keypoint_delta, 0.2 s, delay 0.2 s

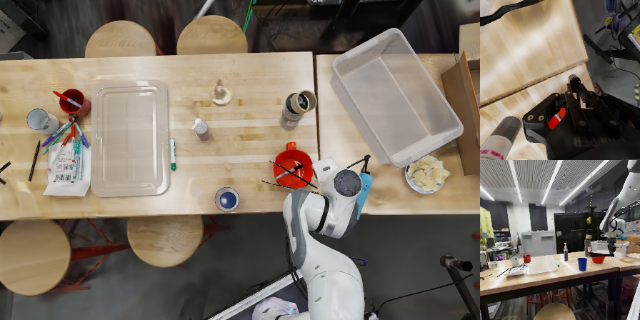R 265 1301 77, 1 100 0, -39 0 -92, 22. Camera 1401, 0 99 14, 100 0 0

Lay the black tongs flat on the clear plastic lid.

R498501496490501481507500521
